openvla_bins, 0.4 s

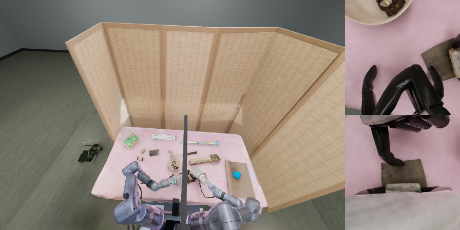R 156 545 1173, -50 74 45, -41 -66 62, 50, tips -11 90 121, -24 132 139, -28 80 91, -40 81 72, -56 80 65. L 58 559 1155, -12 69 71, 99 3 13, 98, tips 38 69 132, 49 154 131, 42 81 77, 52 80 59, 66 80 48. Camera 1233, 2 -70 -72

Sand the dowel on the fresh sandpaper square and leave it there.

129 128 128 128 128 128 161 127 126 131 128 131 128 128 128 128 128 128 128 128 128 128 128 128 128 128 128 128 254 128 128 128 128 128 128 128 128 128 128 128 128 128 128 128
